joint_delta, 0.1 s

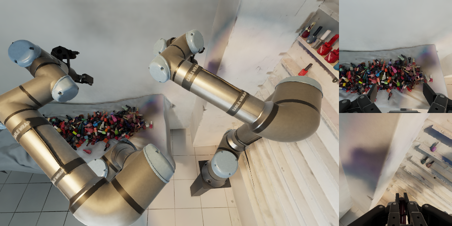R joints -37 -83 -89 -135 53 115, 408 -258 615, 19 -75 -64, -80 -49 34, 12. L joints -45 -52 -111 -85 71 43, 370 366 628, 49 2 -87, -2 -100 -3, 87. Camera -188 -29 1145, 57 -4 -82, -6 -100 0

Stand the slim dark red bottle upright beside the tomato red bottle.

R455520540332447626488 L500500500500500500501
